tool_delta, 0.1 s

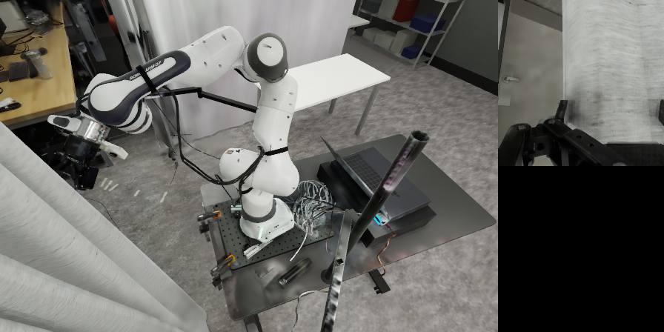R -499 537 375, -36 56 -75, 90 0 -43, 88. Camera 957, 0 74 67, 100 0 0

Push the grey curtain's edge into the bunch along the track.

R498494508503502502500
